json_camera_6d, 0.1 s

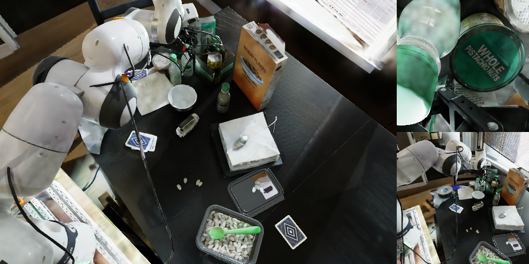R -64 -374 1103, 14 18 97, -90 -38 20, 80. Camera 901, -1 -44 -90
{"arm": {"position": [-0.064, -0.374, 1.103], "rotation": [-0.407, 0.907, -0.110, -0.903, -0.381, 0.199], "gripper": 0.080}}

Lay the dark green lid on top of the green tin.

{"arm": {"position": [-0.063, -0.378, 1.108], "rotation": [-0.403, 0.909, -0.105, -0.905, -0.379, 0.194], "gripper": 0.040}}
